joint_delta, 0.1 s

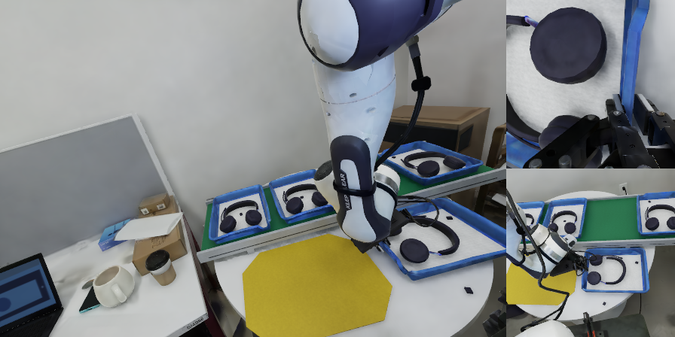R joints 24 46 -25 -128 -26 162 42, 473 -87 29, -9 -43 -90, 17 88 -44, 18. Camera 58 315 599, 90 -17 -40, -28 -93 -24

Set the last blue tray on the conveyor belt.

R538391464451484432486482
